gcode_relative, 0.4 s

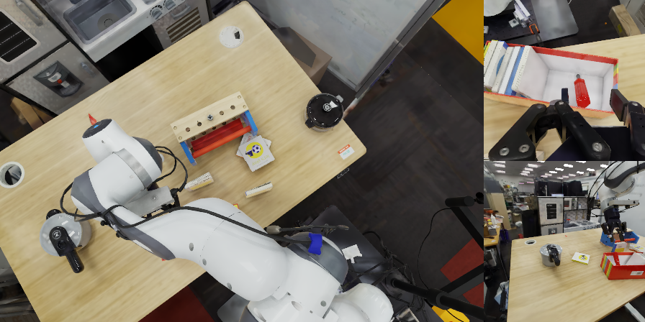R 500 182 172, -60 18 -78, 29 96 -1, 50. Camera 368 15 1044, 14 -12 -98, -66 -75 0

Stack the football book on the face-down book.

G91 G1 X39.7 Y19.6 Z-13.6 A-1.5 B-8.1 C1.9 S84.6
